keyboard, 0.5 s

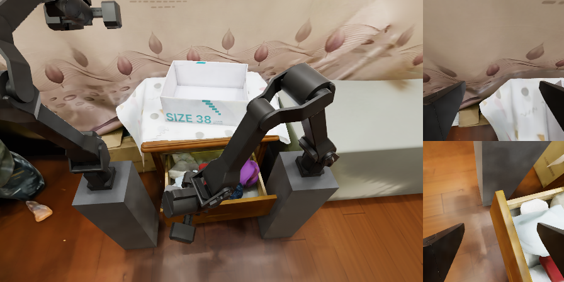R -94 624 254, -51 84 17, 15 -11 98, 85. L -342 272 676, -5 64 77, 100 -1 8, 86. Camera 810, 0 77 64, 100 -1 0

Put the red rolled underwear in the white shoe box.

R> d40 r10 w43 i10 q33 l18
